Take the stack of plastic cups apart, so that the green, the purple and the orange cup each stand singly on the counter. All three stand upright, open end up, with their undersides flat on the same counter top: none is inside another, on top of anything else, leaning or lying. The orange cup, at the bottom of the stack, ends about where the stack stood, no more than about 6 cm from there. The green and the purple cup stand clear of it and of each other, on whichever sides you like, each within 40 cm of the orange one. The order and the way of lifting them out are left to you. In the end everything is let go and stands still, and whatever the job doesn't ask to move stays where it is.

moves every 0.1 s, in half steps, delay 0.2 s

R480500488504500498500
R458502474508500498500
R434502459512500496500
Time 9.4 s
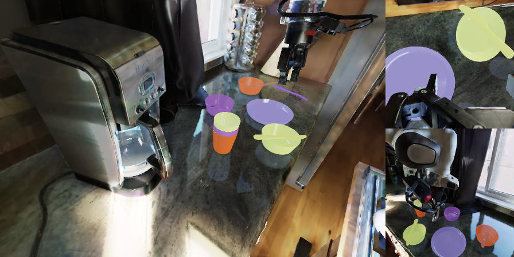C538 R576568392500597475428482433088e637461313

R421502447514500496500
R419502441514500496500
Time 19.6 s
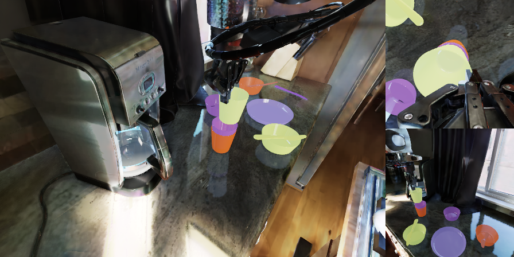C538 R521561356509599508430512430003e624462310

hold
hold
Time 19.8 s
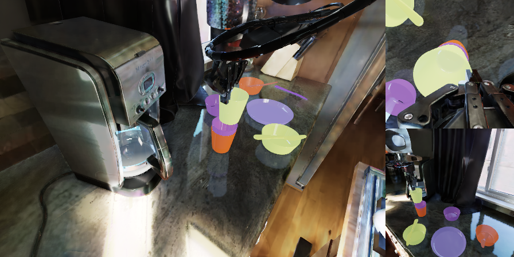C538 R521562356509599508430512430003e624462310

R508496474
R517496450
R529498424
R541500406
R549498403
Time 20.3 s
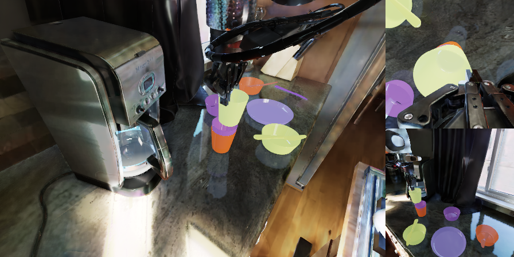C538 R520562353510599507431512429003e624462310

R553512405504506502498
R553524411504506502498
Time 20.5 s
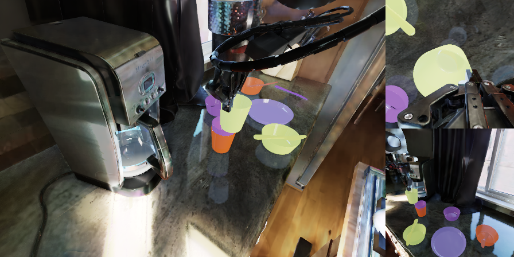C538 R522563346510599507432512428003e626462308

R547532426504506504498
R539552440504506504498
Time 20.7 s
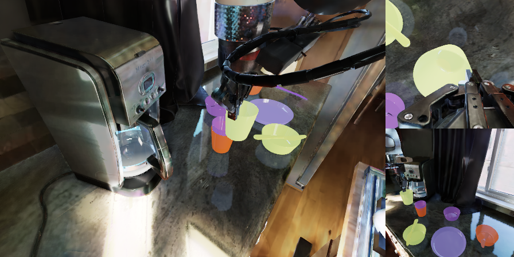C538 R524563339511599507432512428003e629461306

R532566452504506504498
R526558468504506504498
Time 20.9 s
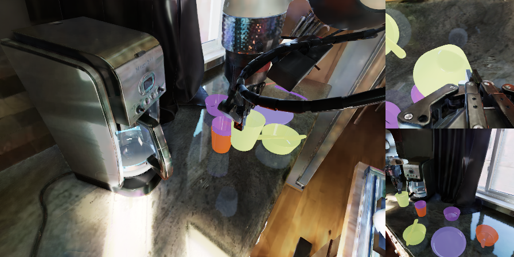C538 R527566334511599507432513428003e631461304

R520564476504506504498
R514568482504506504498
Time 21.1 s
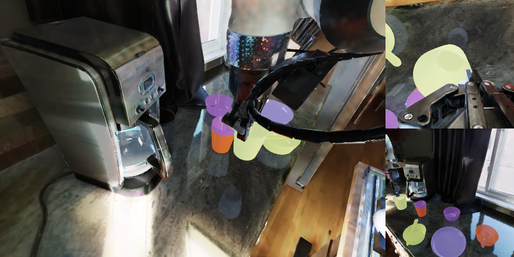C538 R529571330511599507432513428003e632461303

R508574486504504504498
R506578488
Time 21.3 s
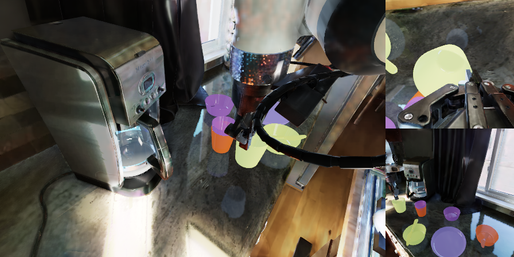C538 R530576329510599508431513429003e632461303

R504570494
R502562498
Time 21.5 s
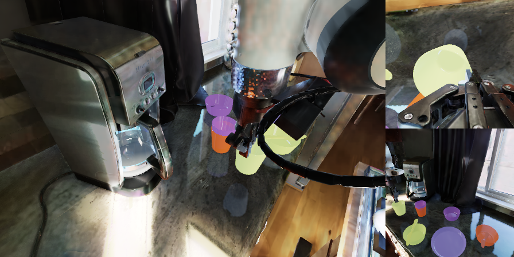C538 R531581328510599507431512429003e630461304

R500550502506502502498
R500540504506502502498
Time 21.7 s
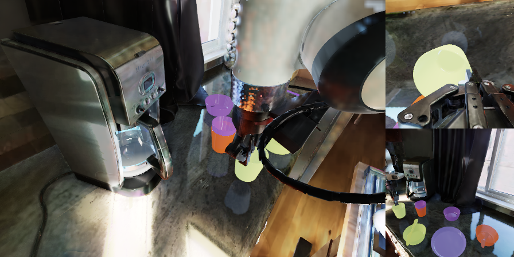C538 R531586327510599506431511429003e628461305

R500528504506502502498
R500520504506502502498
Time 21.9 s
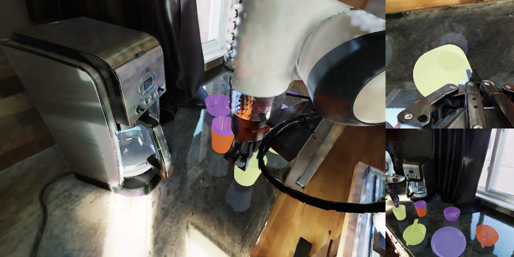C538 R531590327510599506431511429003e626462306

R500510506506504502534
R502508506506502500534
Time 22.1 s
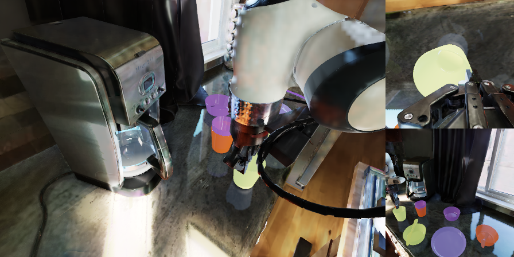C538 R531592326510599506431511429003e624462306

R502508506506502500531
R502506506506502500521
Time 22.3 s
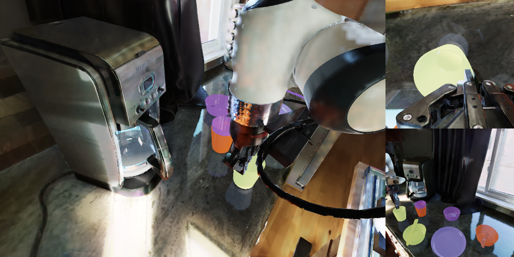C538 R531592326509599506430511429010e624462306

R500504506506502502511
R500502506506502502500
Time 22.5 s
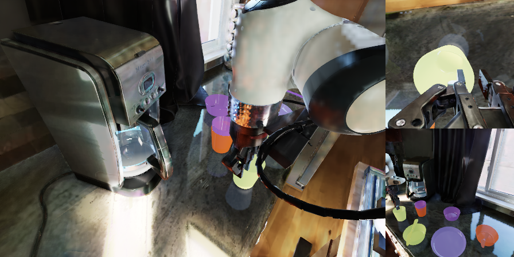C538 R531593326510599506430511429030e624462307

R502502504506502502500
R502502502
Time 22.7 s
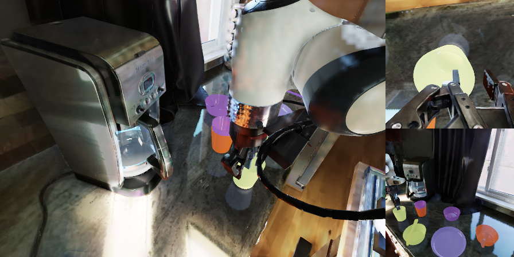C538 R531593327510599507430512429037e624462307

hold
hold
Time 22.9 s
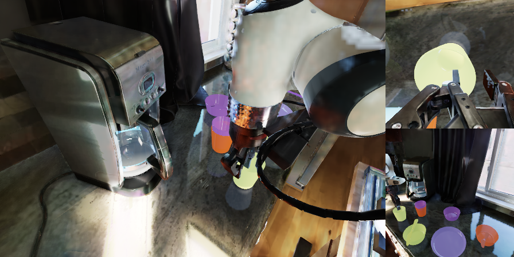C538 R531593327509599508430512430037e624462307

hold
hold
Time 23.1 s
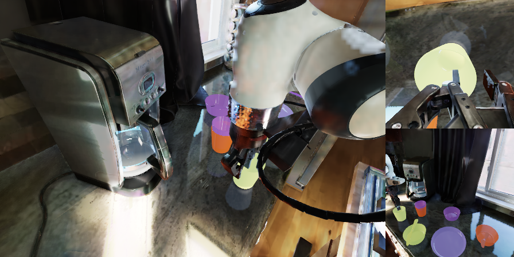C538 R531594327509599509430513430037e624462307

hold
R502478500
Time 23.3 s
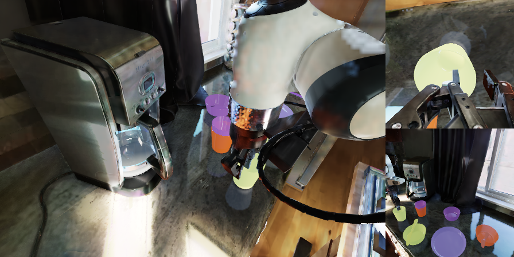C538 R531594327509599509430513430037e624462306

R502460500
R496430516
R492402530
R483406554
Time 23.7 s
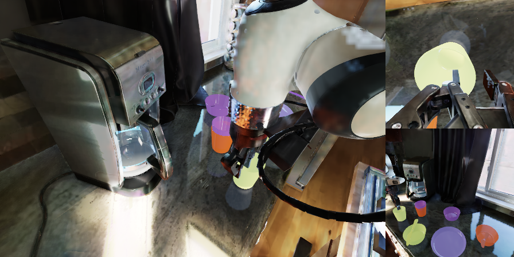C538 R531592327508599509429513430037e625462306

R479424574
R477448584494498496500
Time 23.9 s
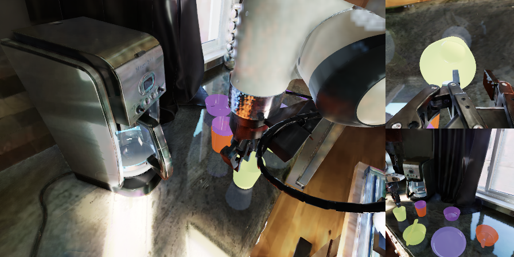C538 R529586329508599511429513431037e627461305

R475470590494498494500
R471484586494496494500
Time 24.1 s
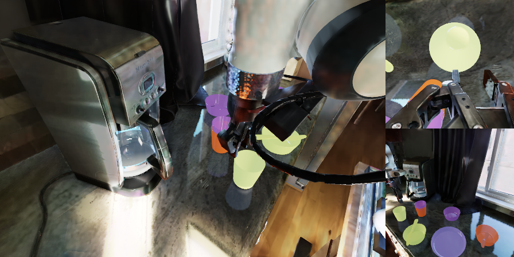C538 R528580335507599512428513431037e629461305

R469494578494496494500
R475502556494494494500
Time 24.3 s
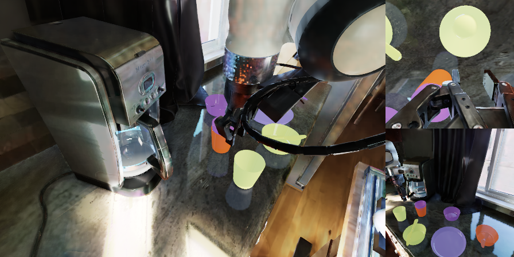C538 R526578341507599511428512432037e628461306

R478504548494494492500
R482504544496494492500
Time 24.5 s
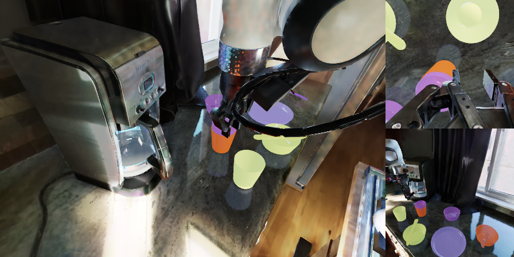C538 R524577346506599511428512432037e626462308

R484502542496494494500
R486500540496496494500
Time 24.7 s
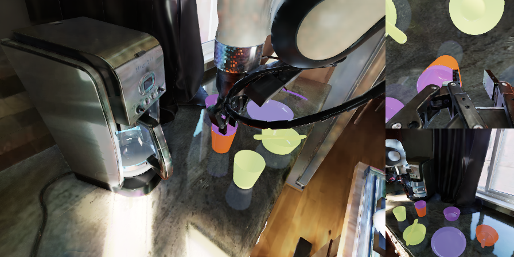C538 R523577349507599510428512432037e624462309

R490500536496496494500
R492500528496496494500
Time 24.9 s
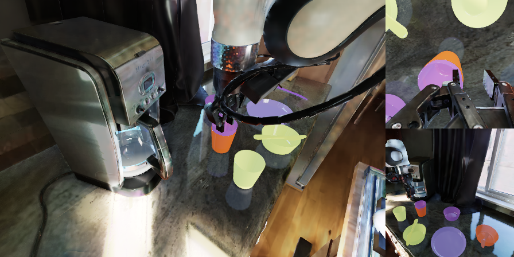C538 R522577351507599511428512432037e622462311

R494500524496494494500
R494502524496494494500
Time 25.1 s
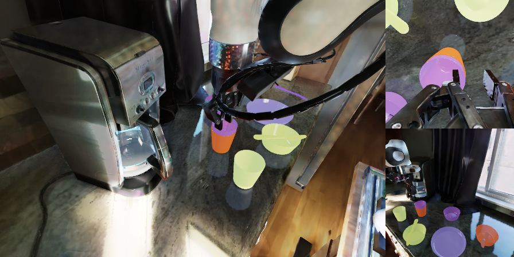C538 R521577353507599511428512432037e621463311

R494502526496494494500
R494502530496496494500
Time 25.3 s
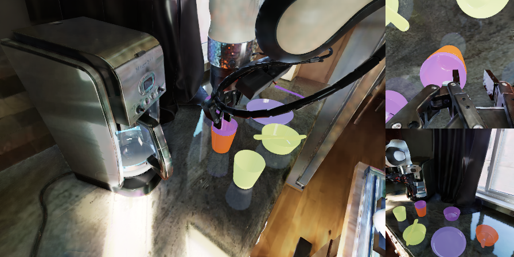C538 R520577354507599510428512432037e620463312

R496502526496496494500
R498502520496496494500
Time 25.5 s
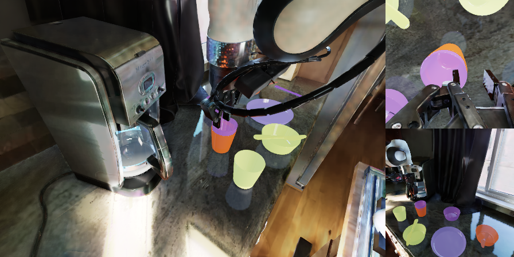C538 R520577355507599511428512432037e620463312

R500502514496494494500
R500500510496494494500
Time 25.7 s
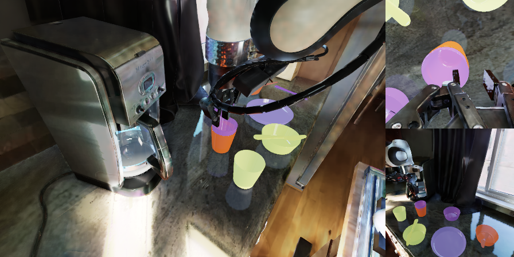C538 R520577356507599510428512432037e619463313

R500500510496496494500
R498500506
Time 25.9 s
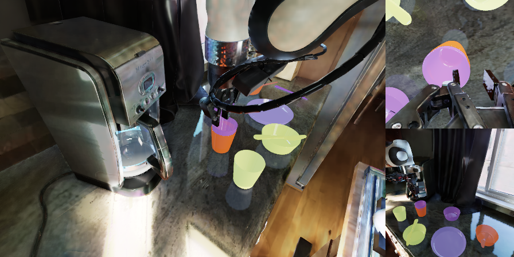C538 R520578357507599510428512431037e619463313

hold
hold
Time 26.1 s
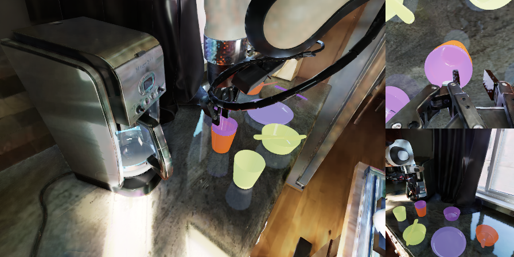C538 R520577358509599510429513430037e618464314

R500502494
R500500494
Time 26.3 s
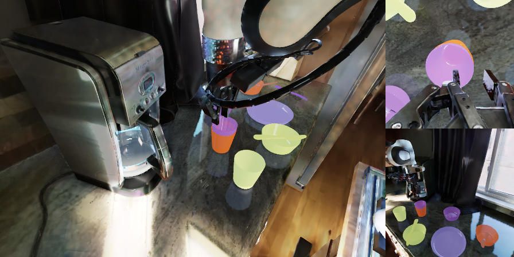C538 R520578359510599509430513430037e617464314

R502498494
R502498494
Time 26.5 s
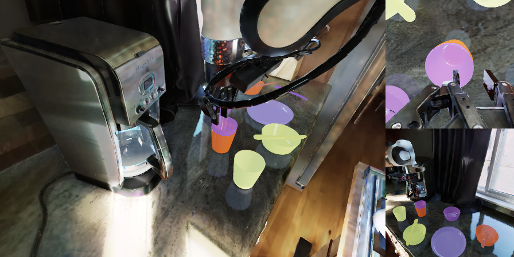C538 R519578359510599509430513430037e617464315

R502498496
R502498496
hold
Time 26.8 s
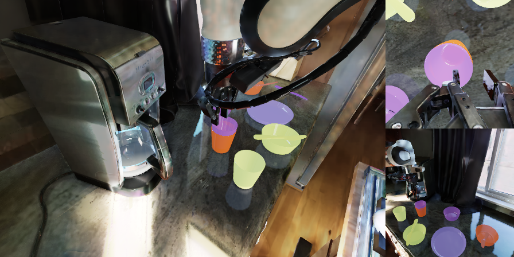C538 R519578358510599509430513430037e617464315

hold
hold
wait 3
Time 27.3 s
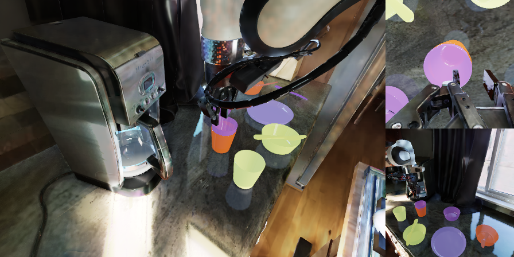C538 R519578358510599509430513430037e617464315

hold
hold
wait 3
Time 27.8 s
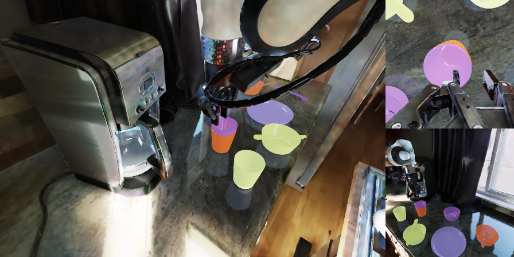C538 R519578358510599509430513430037e617464314

hold
hold
hold
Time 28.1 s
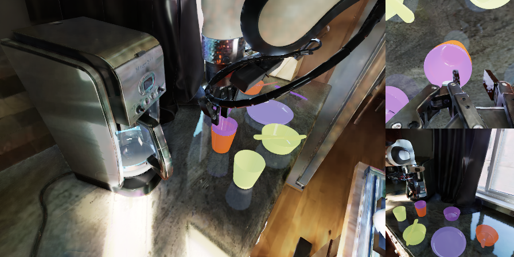C538 R519577358510599509430513430037e617464314

hold
hold
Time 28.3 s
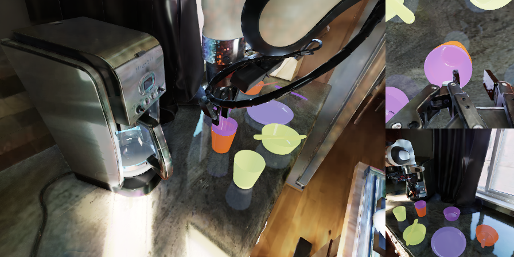C538 R520578358510599509430513430037e617464314

R496516504
R492532506
R490546508
R486558508
R484560508
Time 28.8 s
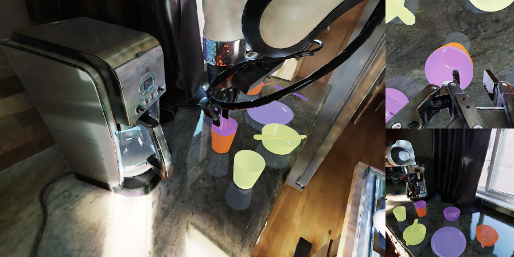C538 R520579358510599508430513430037e617464314

R484556510
R484546510
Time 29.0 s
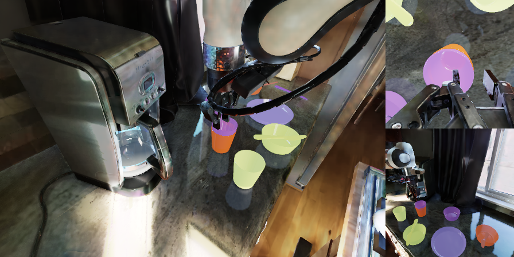C538 R521582358510599508430513430037e616464315

R484536510
R484524510504500502464
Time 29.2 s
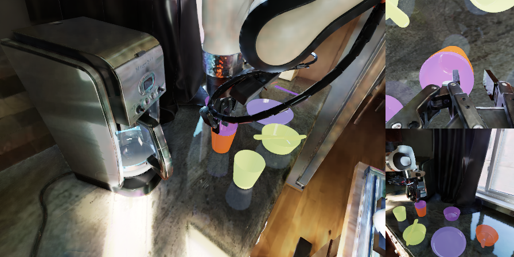C538 R521585358510599507430512430037e615465316

R486518512504500502464
R486514512504500502467
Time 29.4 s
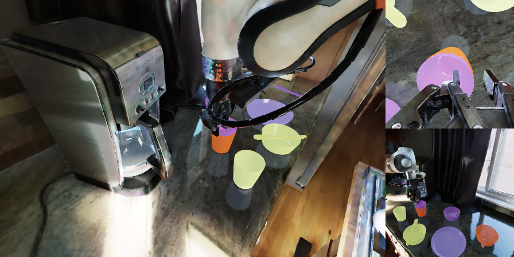C538 R520587357510599507430512430035e614465317

R486512512504500502477
R486512510504500502488
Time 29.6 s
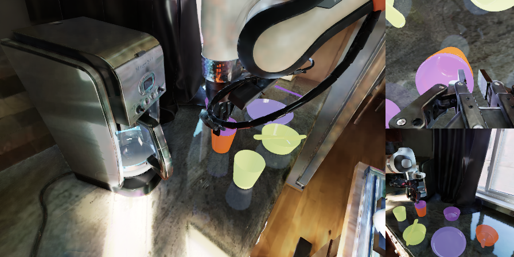C538 R520587358510599507430512430018e614465317

R488512510
R488512510
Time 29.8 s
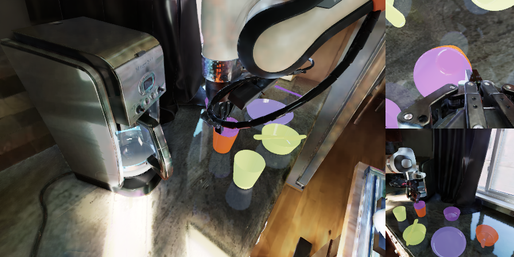C538 R520587358510599507430512430003e614465317

R490512508
R492512506
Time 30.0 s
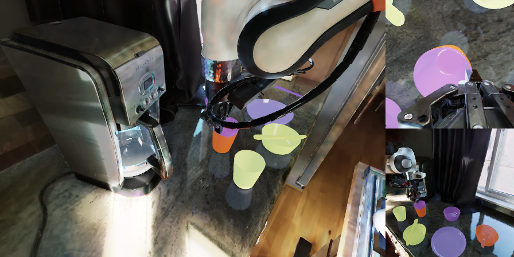C538 R520587358509599507429512430003e613465317

R494510504
R496510504
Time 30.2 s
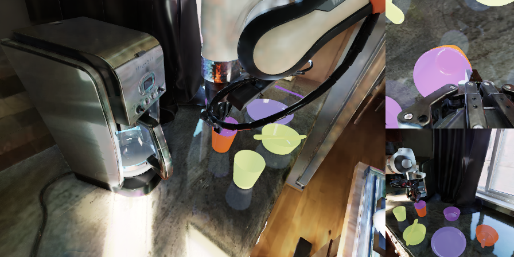C538 R519588358509599508429512430003e613465317

R496510504
R496500504
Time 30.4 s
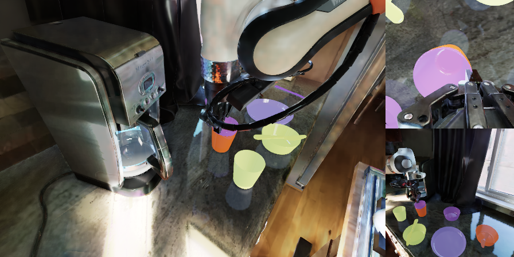C538 R519588358509599508429512430003e613465317

R496490504
R496468504
R496448504
R498418504
R504394500
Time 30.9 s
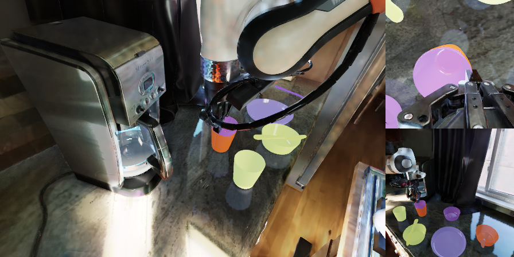C538 R518587359508599509429512430003e613465317

R512386500
R518388500
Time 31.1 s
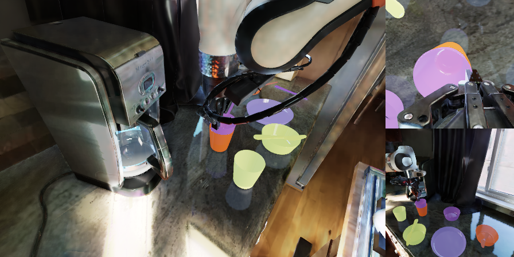C538 R517583360508599509429512431003e614465316

R522410500
R524432500494496498498
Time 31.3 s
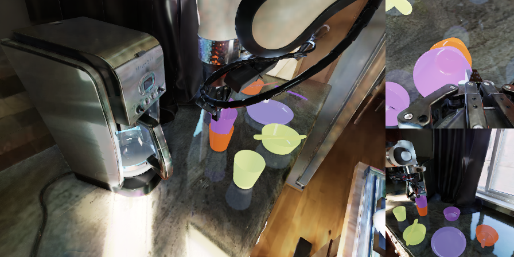C538 R517576361508599510428513431003e616464315

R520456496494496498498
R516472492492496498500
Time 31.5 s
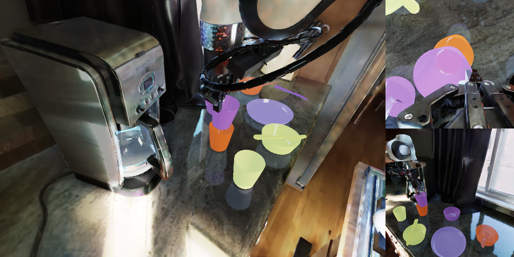C538 R518570362508599511428514432001e618464314

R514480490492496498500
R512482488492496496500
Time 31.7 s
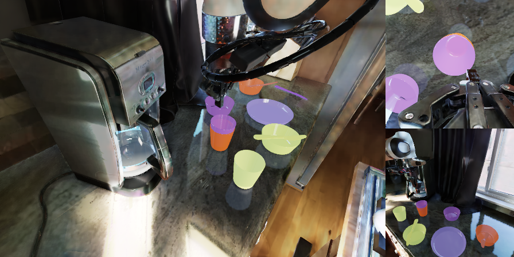C538 R518568362508599512428514432001e620463313

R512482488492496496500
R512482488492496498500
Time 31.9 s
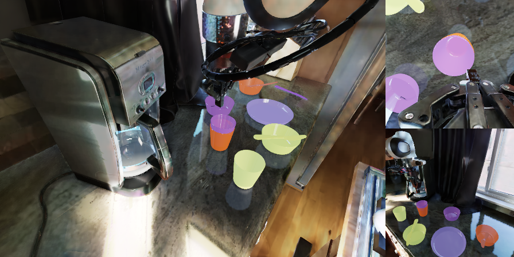C538 R518568362508599512428514432001e620463313

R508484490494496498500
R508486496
